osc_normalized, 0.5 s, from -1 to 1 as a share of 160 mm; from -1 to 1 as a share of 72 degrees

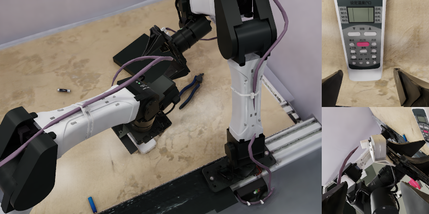R 297 -187 170, -10 93 -34, -50 -34 -79, 80. L 174 -107 28, 25 5 -97, 25 -97 1, 84. Camera -133 -23 731, 48 -20 -86, -41 -91 -1

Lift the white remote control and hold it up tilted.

[-0.002, -0.002, -0.005, -0.004, 0.001, 0.001, -0.70, -0.001, 0.003, 0.000, 0.002, 0.001, 0.000, -0.75]
